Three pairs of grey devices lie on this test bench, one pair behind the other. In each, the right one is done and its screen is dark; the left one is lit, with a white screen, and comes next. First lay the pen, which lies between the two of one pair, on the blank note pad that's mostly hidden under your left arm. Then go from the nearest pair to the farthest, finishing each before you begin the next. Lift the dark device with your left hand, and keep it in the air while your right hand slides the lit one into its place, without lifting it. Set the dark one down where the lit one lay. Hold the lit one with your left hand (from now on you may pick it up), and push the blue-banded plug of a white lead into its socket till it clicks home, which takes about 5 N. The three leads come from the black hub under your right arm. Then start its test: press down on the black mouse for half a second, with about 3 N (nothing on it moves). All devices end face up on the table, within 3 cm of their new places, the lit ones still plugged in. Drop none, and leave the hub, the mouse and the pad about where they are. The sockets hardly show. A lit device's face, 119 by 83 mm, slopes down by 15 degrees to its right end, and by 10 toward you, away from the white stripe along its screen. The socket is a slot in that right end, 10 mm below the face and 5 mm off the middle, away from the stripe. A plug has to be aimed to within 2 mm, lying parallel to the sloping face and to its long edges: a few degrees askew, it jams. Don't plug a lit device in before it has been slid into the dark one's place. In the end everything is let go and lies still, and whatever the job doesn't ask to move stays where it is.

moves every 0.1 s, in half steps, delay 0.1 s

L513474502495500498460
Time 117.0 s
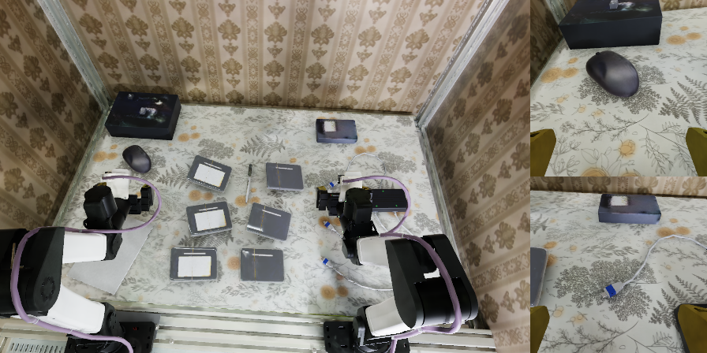C558 R557704364502544590600498499093 L404705367493542590599510503093

L524448502488502495460
L550418511482504492460
L565398518479502491468
L578440511470498492478
L577492498461496492494
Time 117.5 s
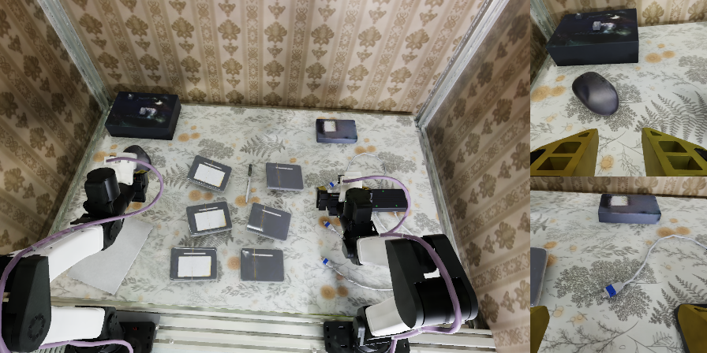C558 R557704364502544590600498499093 L417689372501547588600506496023

L568524490459492493500
L566528495463490496500
L568520503469490497500
L571510508473490497500
L543502508482490496500
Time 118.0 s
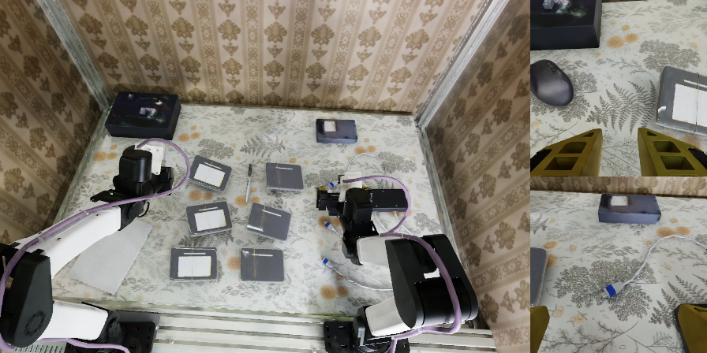C558 R557704364502544590600498499093 L433692372505563577600501493023

L543502508483490498500
L551502508480490497500
L571500515480492497500
L556500510485494497500
L550502507483492498500
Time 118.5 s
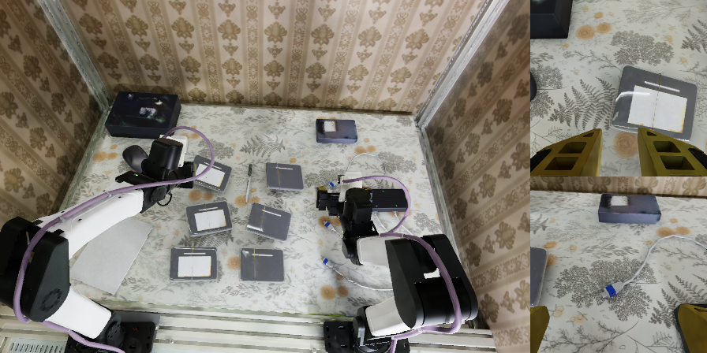C558 R557704364502544590600498499093 L449693374509572569600496492023

L554506506481492499500
L570502514480494497500
L556502505484496500500
L552504503481494499500
L555506504479494500500
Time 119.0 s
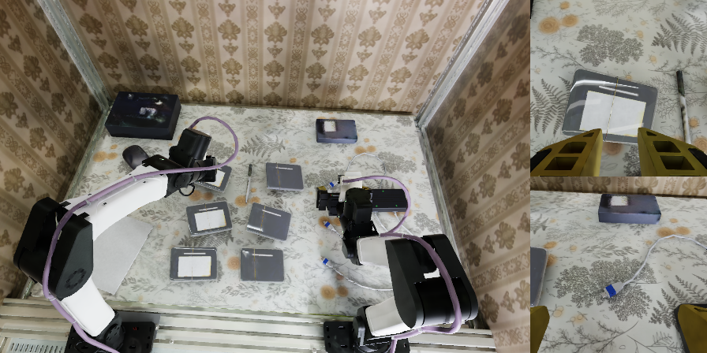C558 R557704364502544590600498499093 L461693376511578562599493492023

L574506509477496497500
L557510500481498499500
L557516495478498498500
L562518495476498498500
L579518502476500495500
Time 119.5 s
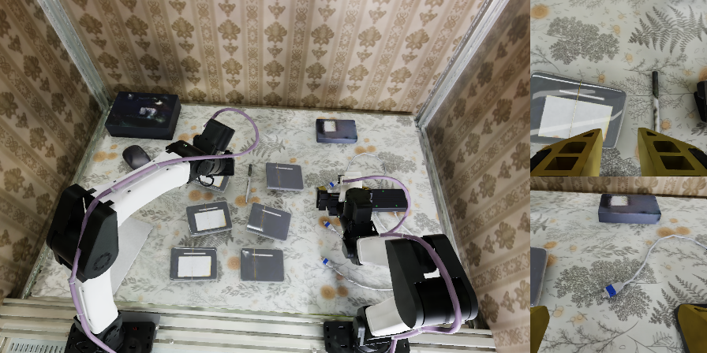C558 R557704364502544590600498499093 L474694380512583554599490494023

L559518494480500497500
L545530486481500499500
L533536489484498500500
L536536496487498501500
L536534496488500500500
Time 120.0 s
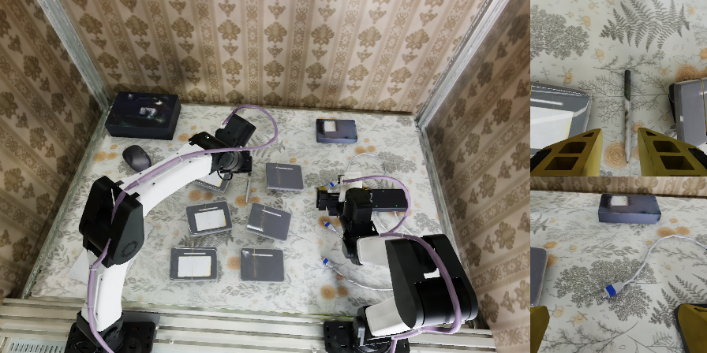C558 R557704364502544590600498499093 L485698380514587548599487495023

L531528494491500500500
L522518494491500500500
L518516495494500501500
L516516496
L515522494
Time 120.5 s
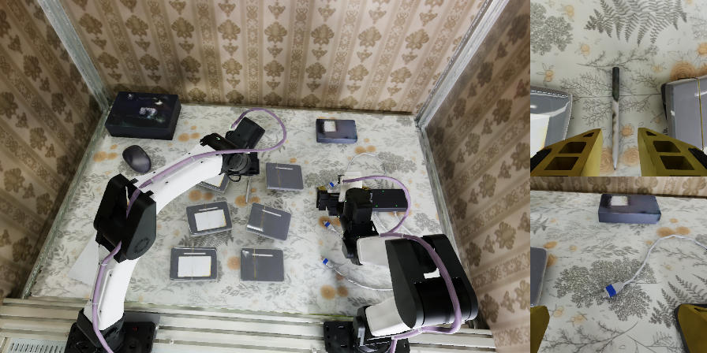C558 R557704364502544590600498499093 L489702380514588546599487495023

L516524496
L518524499
L516518500
L513508502
L511502503
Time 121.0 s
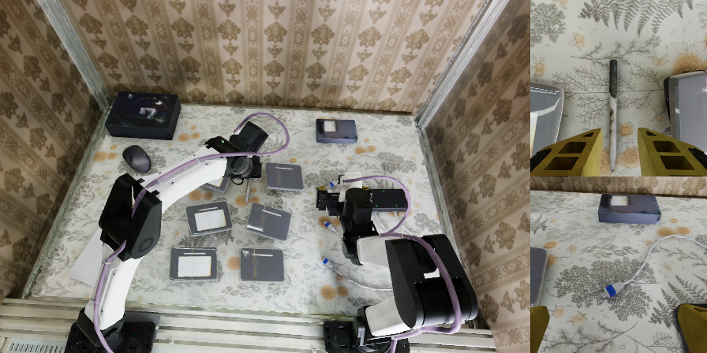C558 R557704364502544590600498499093 L490706379513589544599488495023

L512500505
L512500505
L512500505
L508502502
L504504500
hold
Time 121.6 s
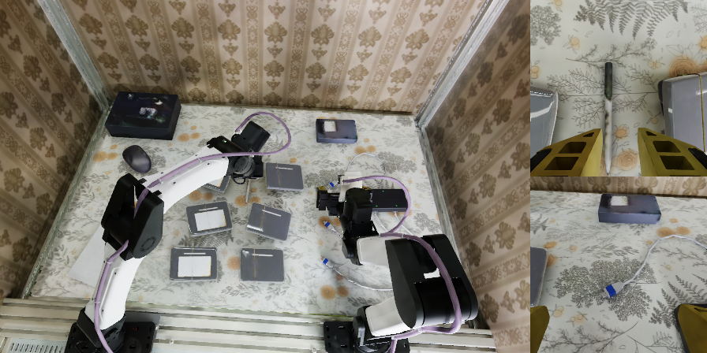C558 R557704364502544590600498499093 L491705380514589544599487495023

hold
hold
hold
L496504497497500504500
L496510497497500506500
L494516497494502510500
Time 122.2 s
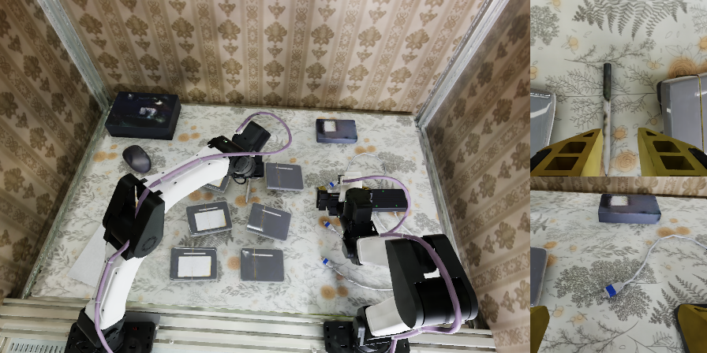C558 R557704364502544590600498499093 L492705381514589544599487495023

L489522492493502513500
L486526492493502516500
L483524491494502517500
L484524493495504519500
L481522495494504522500
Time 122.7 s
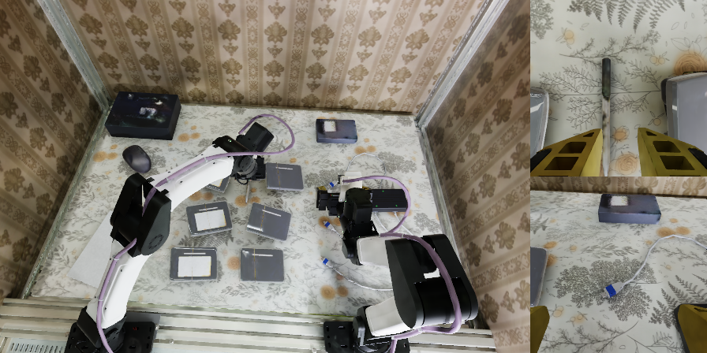C558 R557704364502544590600498499093 L492709380510591541599491495023

L480530493496504521500
L478538494496504521500
L476546490496504518500
L479548491498504517500
L479546491499504514500
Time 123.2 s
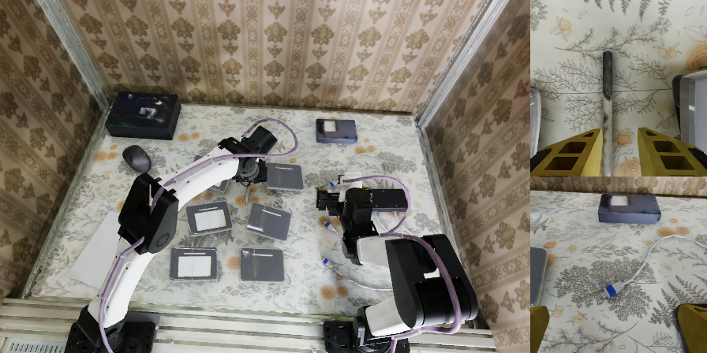C558 R557704364502544590600498499093 L492714379506592538600496495023

L483544494502504512500
L485540497503504510500
L487536501503504510500
L489532501505504509500
L489532501505504509500
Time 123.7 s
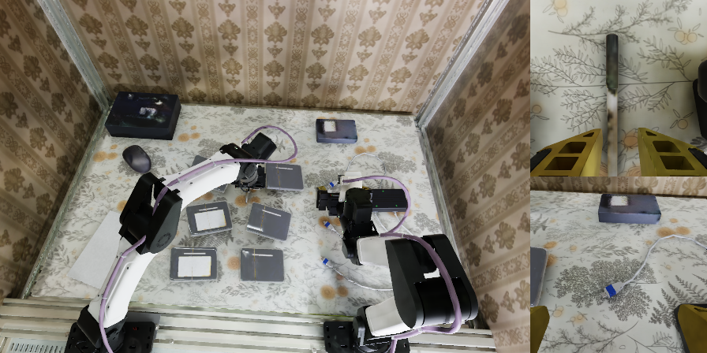C558 R557704364502544590600498499093 L491719378505593537600497495023

L487534501503504510500
L488528502502504508500
L488522502504502507500
L487518501502502508500
L486516499503502510500
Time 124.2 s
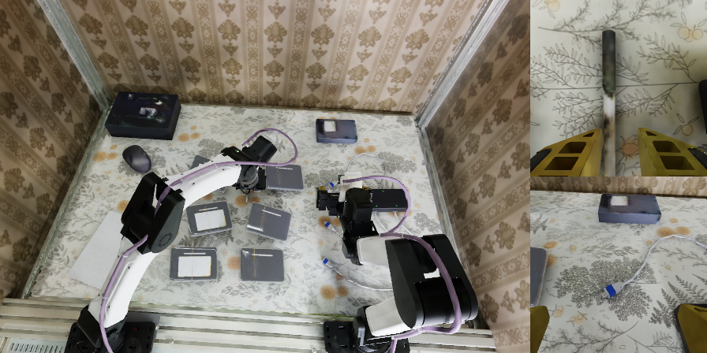C558 R557704364502544590600498499093 L491722378505593537600497494023

L487514501503502510500
L485514502502502508500
L487512501502504508500
L490510499501502506500
L494504501
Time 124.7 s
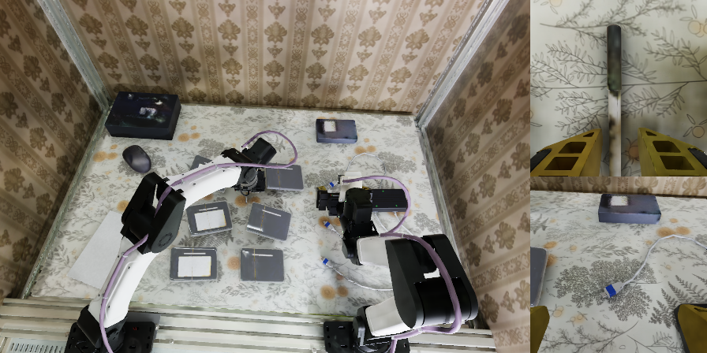C558 R557704364502544590600498499093 L490723378502593538600501493023

hold
hold
hold
hold
hold
L500500500500500500477
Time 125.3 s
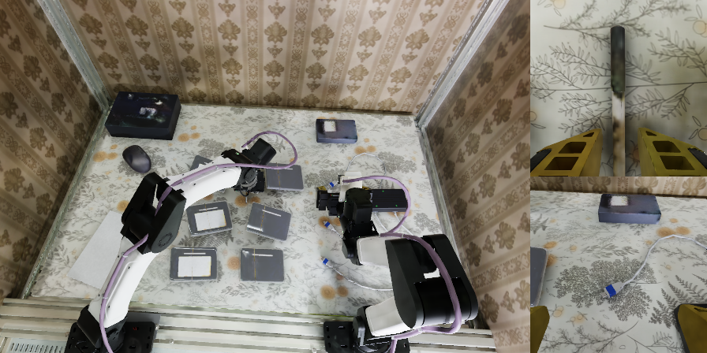C558 R557704364502544590600498499093 L489723378501592538600501493023

L500500500499500498477
L500500500499500498492
L500500500499500498492
L500500500499500498492
L502472499
L502444499
L494404494
L486366492
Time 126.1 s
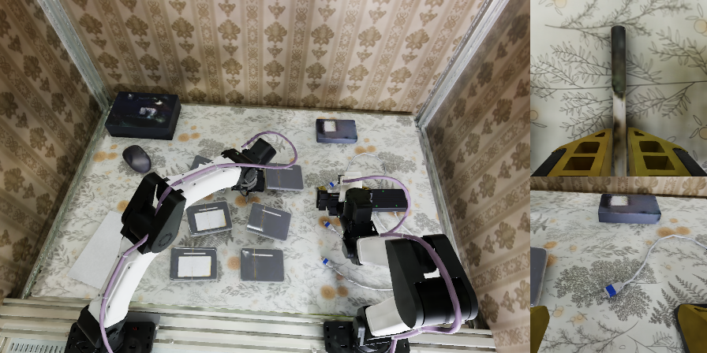C558 R557704364502544590600498499093 L489722378500593538600502493009

L461352476
L439342461503502496492
L446368466504502495492
L436406463503504496492
L428446458
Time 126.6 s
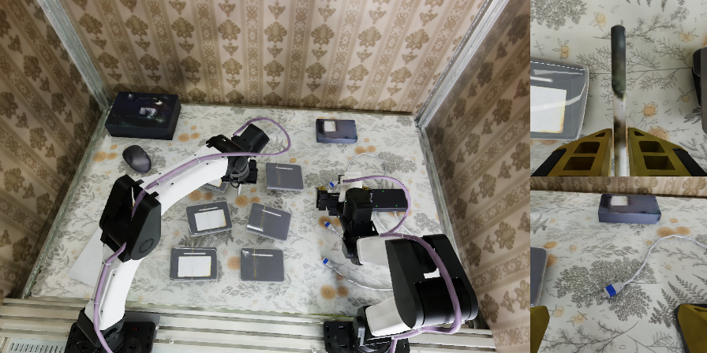C558 R557704364502544590600498499093 L482703374501592539600502492009

L420464451496506497492
L426452462502508492492
L435440470510508485492
L439440470512510484492
L466446485512508484492
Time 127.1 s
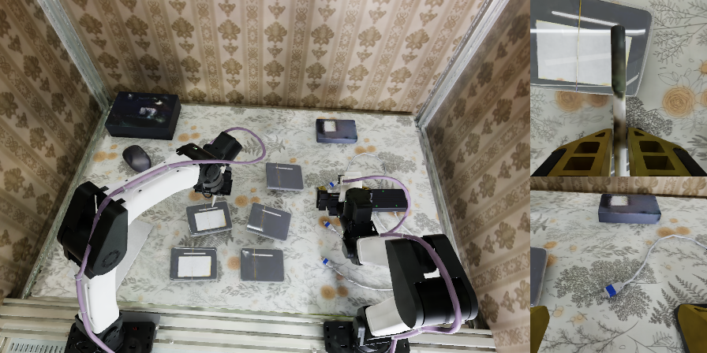C558 R557704364502544590600498499093 L464704362497594534599506490008

L466452485510510485492
L459458480510510485492
L440462463508510489492
L434456464509510488492
L438454468511512487492
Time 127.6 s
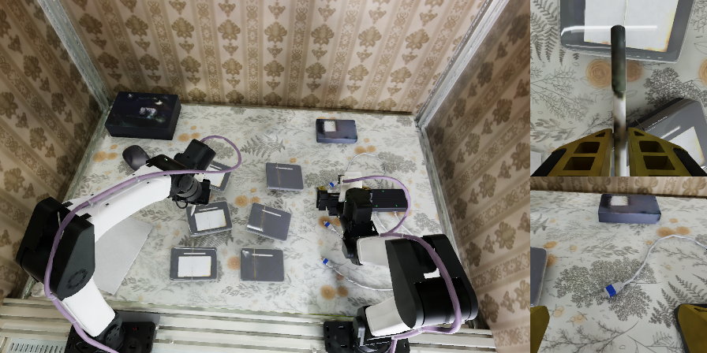C558 R557704364502544590600498499093 L451703355499594534599506486008

L438460468511512487492
L465464478509512488492
L465468478509512488492
L460472474509512488492
L442476462508512489492
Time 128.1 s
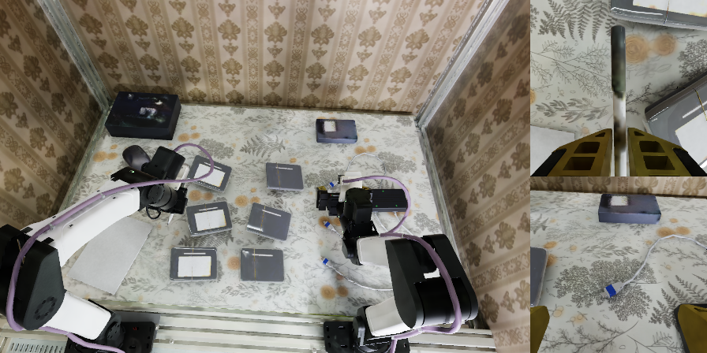C558 R557704364502544590600498499093 L438702348502594534598504483008

L437472462508512489492
L441472464509514488492
L442476462508516489492
L442488457508516489492
L444496458507518492492
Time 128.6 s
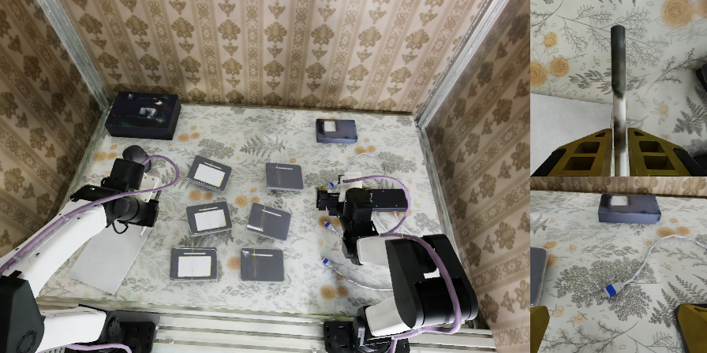C558 R557704364502544590600498499093 L423702341503594535598503482008

L450502457507518492492
L457512464507516492492
L462520469508516491492
L464526477510514490492
L469528485515514489492
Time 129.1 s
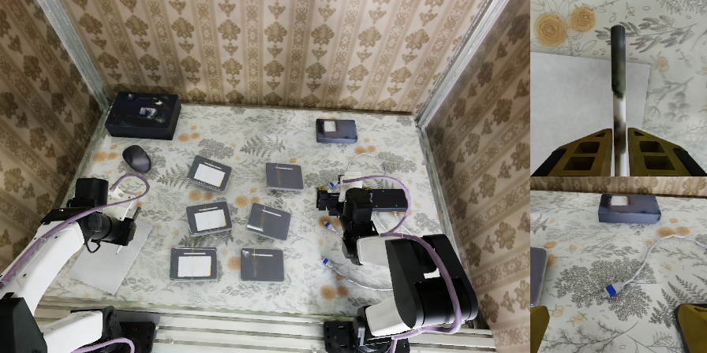C558 R557704364502544590600498499093 L408710329505595530598501479008

L476522495518514492492
L485516502518514492492
L490506510519512494492
L495504516519510494492
L503506517517508493492
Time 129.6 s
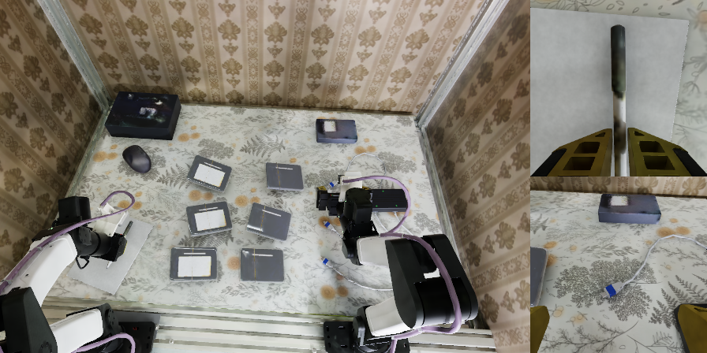C558 R557704364502544590600498499093 L402718325507595532597501477008

L506506515514508492492
L506502515511506491492
L504500516512504493492
L507496517511504491492
L508498514511504491492
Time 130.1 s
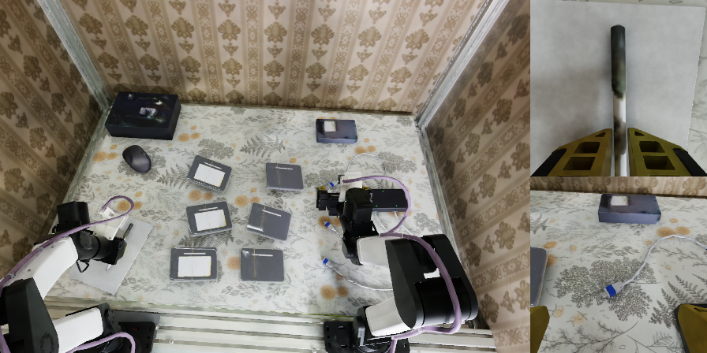C558 R557704364502544590600498499093 L401722325507594533597501475008

L509500516511502491492
L510500510509502492492
L511498508507502492492
L512496505505502493492
L511496503504502491492
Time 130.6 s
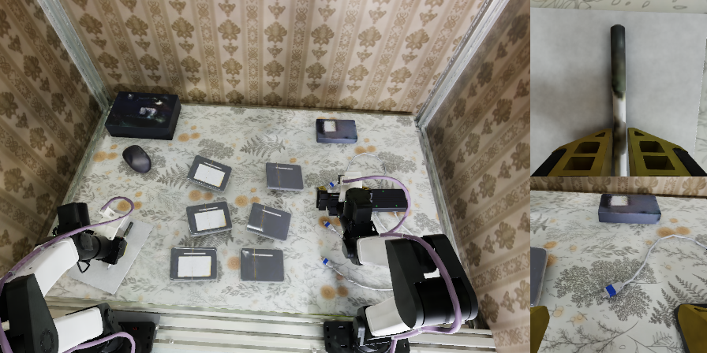C558 R557704364502544590600498499093 L401723326508593535597502475008

L511496503504502491492
L511496503504502491492
L511496503505502493492
L511496503503502494492
L511496503503502494492
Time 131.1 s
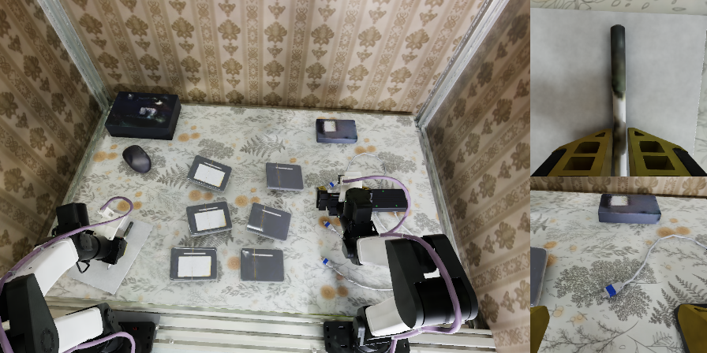C558 R557704364502544590600498499093 L401723327509593536597500475008

L508496502
L505498502
L503498501
hold
hold
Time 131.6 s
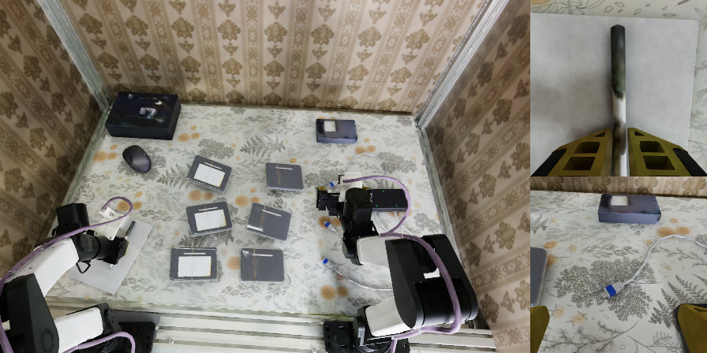C558 R557704364502544590600498499093 L402722327512592537596499474008

R496496493498490497500 L500498500500500500522
R492490486497482495500 L500498500500500500522
R486484476494468490500 L500480500501500502517
R481478467492456486500 L499462498
R476488461489450485500 L508434498501506502500
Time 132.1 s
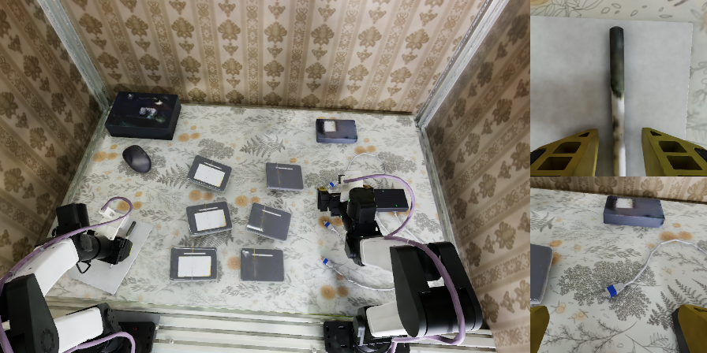C558 R557700363495544590599494509093 L403722326512592537596498473029

R469502458487448485500 L516410500504514503500
R469512460486454487500 L519414501504516503500
R468512463487458489500 L532420491501522502500
R470508464490458490500 L543424483497528502500
R473502465491458489500 L549416481498532501500
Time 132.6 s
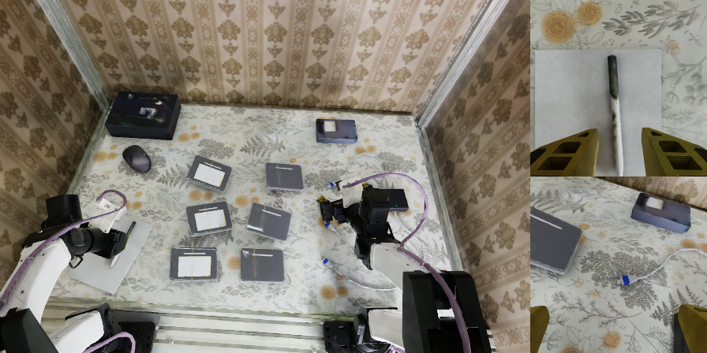C558 R554701357478551583594487533093 L406708328515591540594500465029

R473498465492456491500 L559418483503536501540
R470494464492454491500 L571428479503536501540
R472490470495458491500 L570444477501534502540
R470488471495458491500 L574460477502532503525
R471490468495458491500 L576472480504528503515
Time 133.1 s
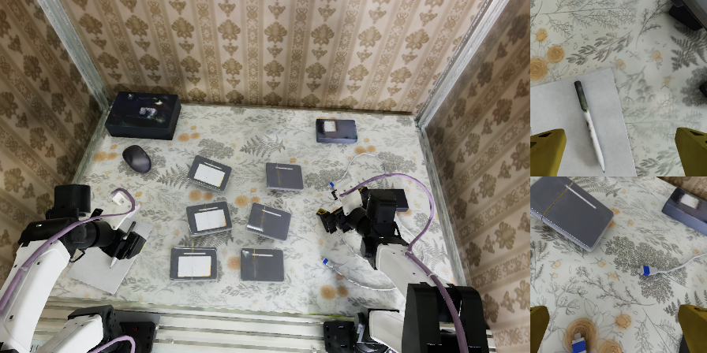C558 R551702351465557574583482553093 L419697326524589538583502444089

R472490467495458491500 L581478482506526503500
R474490466495458491500 L576482485506522503500
R473490465493458492500 L572488489507518505500
R475490464494458494500 L570490495510516506500
R474490462494458494500 L572490501513516507500
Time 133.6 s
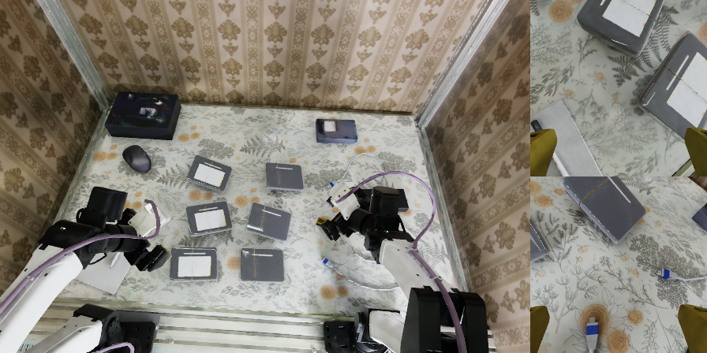C558 R549702347455563564568478570093 L438695320534589531565502424092

R473492460493458495500 L575490506515514506500
R472492458493458495500 L575492511515514506500
R474492457491458496500 L579490513518514504500
R475496455488458495500 L581484518520514503500
R475498455488460495500 L585478521522514499500
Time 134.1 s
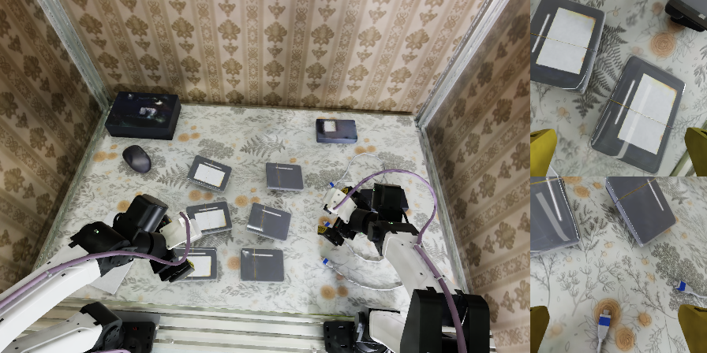C558 R546700342447567552549475583093 L455698316538589525547504412092

R474502450486460496500 L590472525521516497500
R473504448485460497500 L595466527525516495500
R472502449485458497500 L600464526524518493500
R472500449485458497500 L601466524524518493500
R468500447485458497500 L602466523524520493500
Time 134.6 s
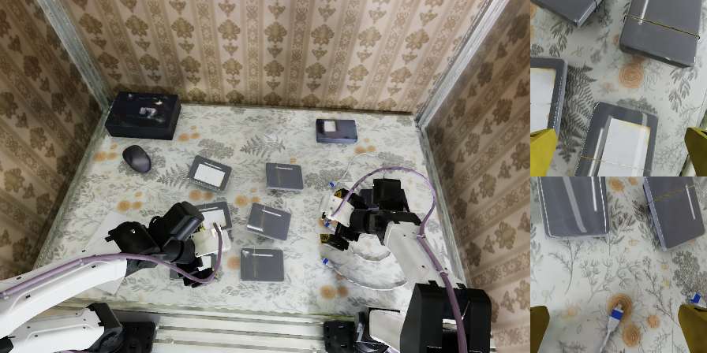C558 R545701338445573540531474591093 L470699314541589521531508405092

R467500445483458498500 L604466522524520493500
R467500445482458496500 L605470519524522493500
R471500445482460496500 L607474518524524493500
R474500446482464496500 L601476517524524493500
R481500453483474498500 L574474521521516493500
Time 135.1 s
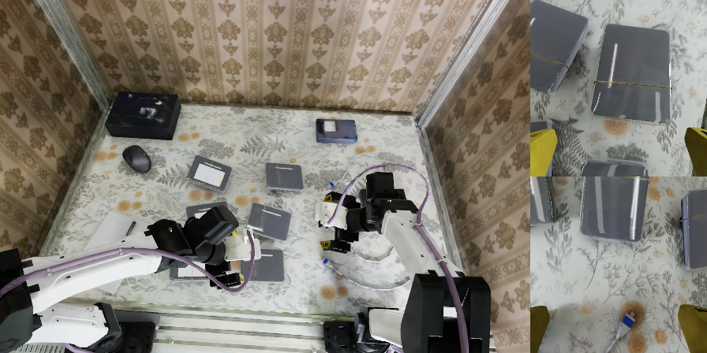C558 R541700333442578523506476597093 L489700312546588516512511401092

R484502459484480500500 L562482520521510493500
R488502466484484500500 L556490519519506494500
R489502467486486499500 L560496517518506495500
R491500471486488499500 L558494518517504493500
R491500471486490499500 L552486523517502493500
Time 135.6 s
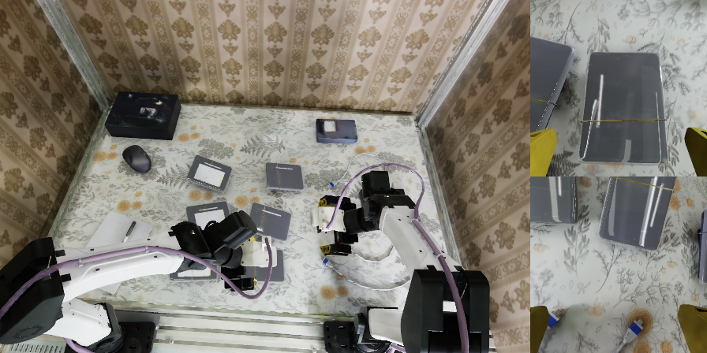C558 R540701331442579517498477597093 L496704311546587514505513401092

R492498473487492501500 L545480523517500493500
R492500474487494501500 L541480523517498493500
R492500474487496501500 L535484522517498493500
R493500476487496501500 L535488522515498494500
R493500476487496501500 L534492520515496494500
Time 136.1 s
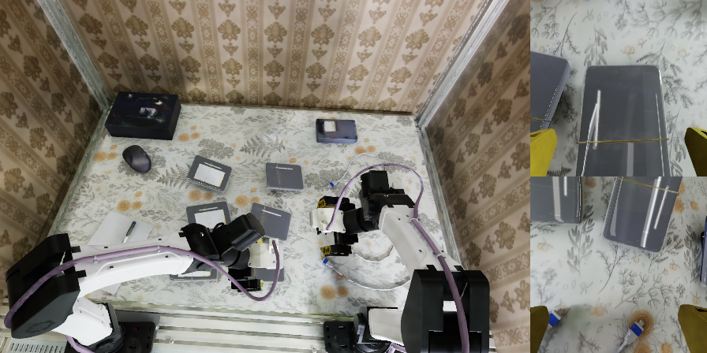C558 R539700330442580515496478597093 L500705311548587514503514401092

R494500478488498502500 L534494520515496494500
R497502483489498501500 L530488520515496494500
R498502488492500502500 L525484520513496495500
R497500495 L521482520511494496500
R496498497 L520484519511494496500
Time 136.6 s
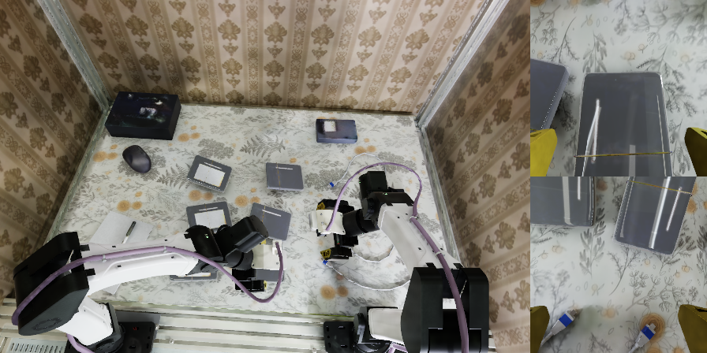C558 R539701328442580510495484598093 L502706311548586515503515401092

L520484519511496496500
L520482519511496496500
L519482517511496496500
L514484513509496495500
L507492508505498497500
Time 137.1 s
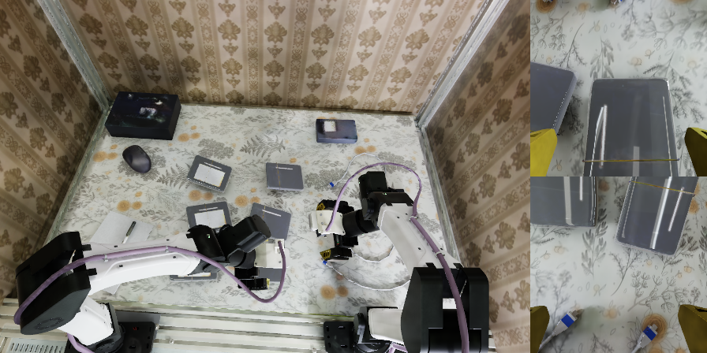C558 R539701328442581510494484599093 L504705313550585519504520402092

L500498504
hold
hold
hold
L498506497498500501500
L495512496497500504500
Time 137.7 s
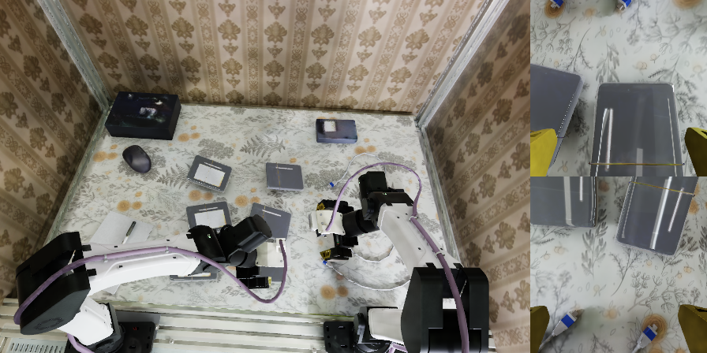C558 R539701328441580510495484599093 L504704314550584520504521402092

L495512496
L493518492496500505500
L492522491497500506500
L491522489495500507500
L490522490495500507500
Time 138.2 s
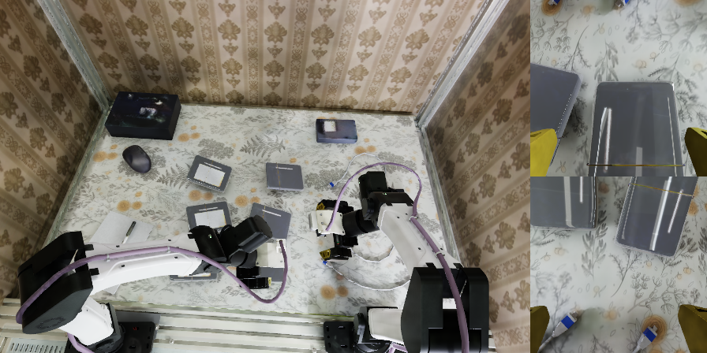C558 R539701328441580510495484599093 L504706313549585520504521402092

L490522490495500507500
L490518490496500505500
L490516490496500505500
L490516490496500505500
L490514490496500505500
L490514490496500505500
L491514492496500505500
L491514492496500505500
L489514492
L491514492
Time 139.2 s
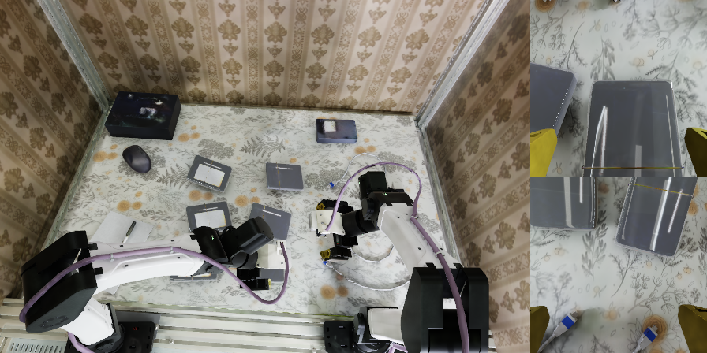C558 R539701328441580510495484599093 L504707313548586519504520402092

L491512492
L493508495
L494504497
L496502497
L495502498
L496502500
L497502499
hold
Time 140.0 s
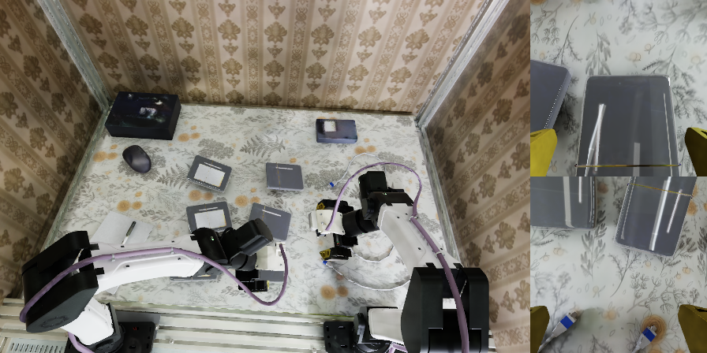C558 R539701328441580510495484599093 L503708312546587518503519402092

hold
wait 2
L499504498
L496510497499502503500
L496522497497502506500
L496528497495502507500
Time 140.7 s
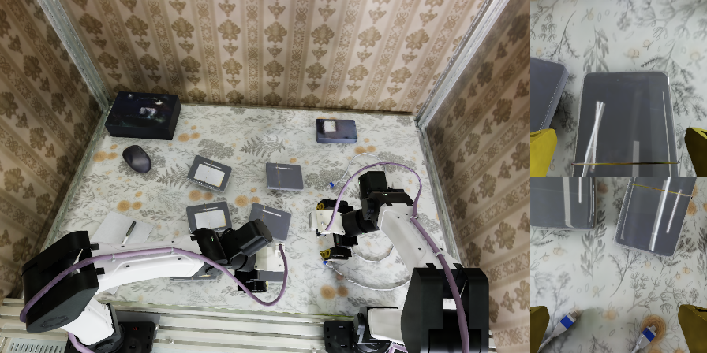C558 R539700328441580510495483598093 L502710312545588518503518402092

L496524497497502506500
L499518498498502505500
L501512497
L499516498497502504500
L499514498
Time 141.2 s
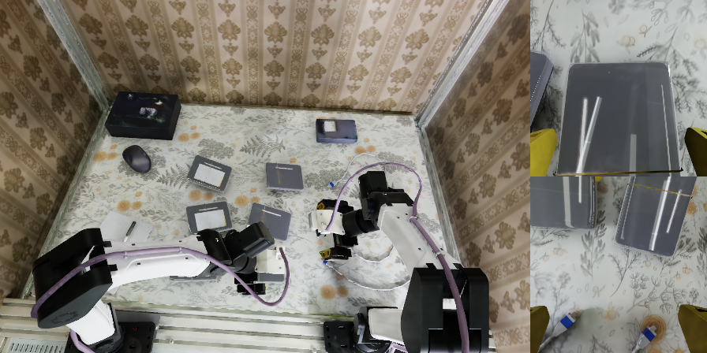C558 R539700328441580510495483598093 L501714311541590516502516401092

L501514502499500503500
L503514505
L503510505
L505504504
L506498503
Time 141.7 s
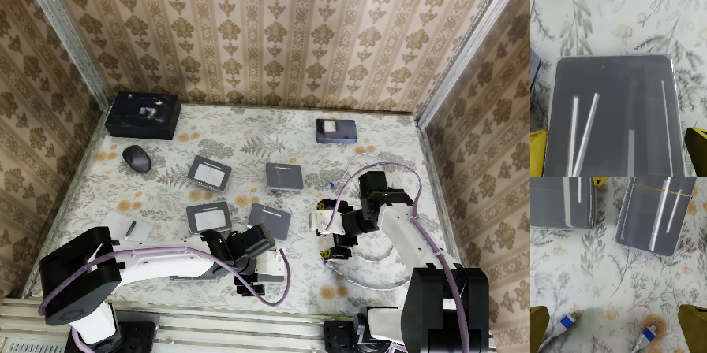C558 R539700328441580510495483598093 L501717311539591515502515401092

L506498503
L506498506
L506498506
L506498503
L506498503
L506498503
L506498503
L505496502
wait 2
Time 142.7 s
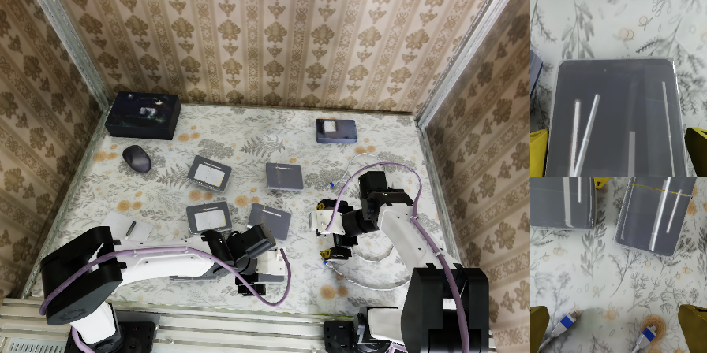C558 R539700328441580510495483598093 L501717311539591515502516401092

hold
L500498500501500502460
L500498500501500502460
L500500500501500502460
L498500501501498502460
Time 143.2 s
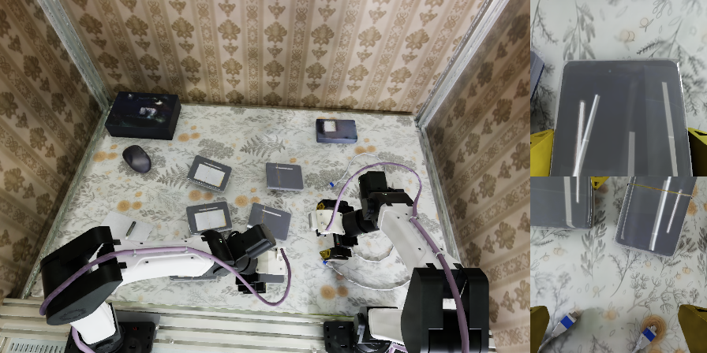C558 R539700328441580510495484598093 L501717312540590515502516401083

L498500501501498502460
L497474502
L497448504
L490420503
L484394504
L484386504503500494490
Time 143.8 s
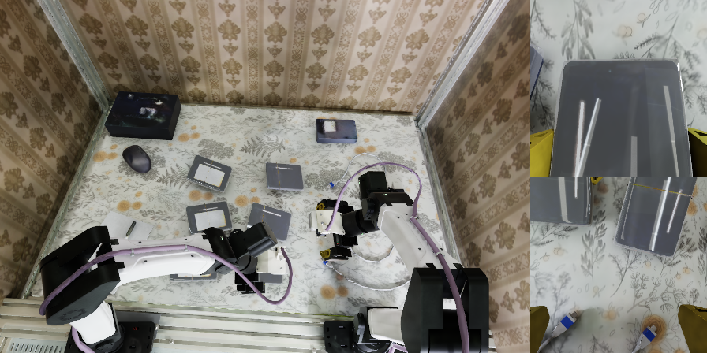C558 R539701328441580510495484599093 L500714311536592514502514401083

R481498495 L464386506504500491490
R460496490501500502500 L445398508503500494490
R450494489 L437414506
R441492492504504503500 L430430498
R433492494504506503500 L425444494500506496490
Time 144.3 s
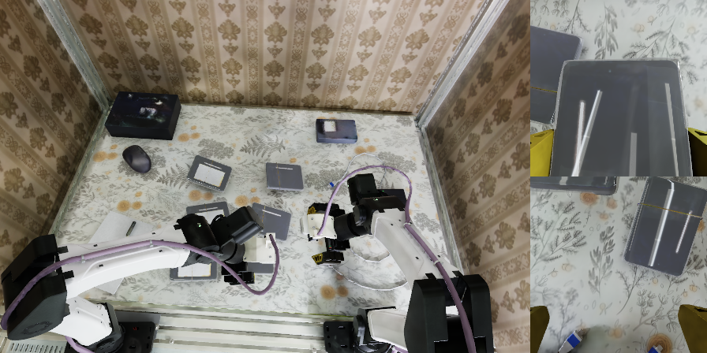C558 R530700324439579508491484598093 L492698313537591517505516401083

R425494494504508503500 L416454490500506496490
R424492499504512503500 L408466487498506497490
R425494505505514502500 L409474485498506497490
R423492509505516502500 L411480484498508497490
R451494519507516501500 L440484483498508497490
